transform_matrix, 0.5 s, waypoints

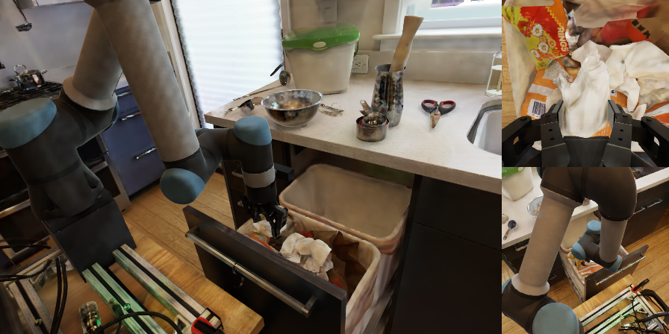R 312 -331 -151, 0 0 -100, 0 -100 0, 49. Camera -103 -733 382, 60 62 -51, 65 -75 -13
matrix: 1.000 -0.003 -0.003 0.312 -0.003 -1.000 -0.004 -0.331 -0.003 0.004 -1.000 -0.151; gripper: 0.049

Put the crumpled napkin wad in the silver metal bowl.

matrix: 1.000 -0.004 -0.006 0.429 -0.004 -1.000 -0.004 -0.337 -0.006 0.004 -1.000 -0.019; gripper: 0.009
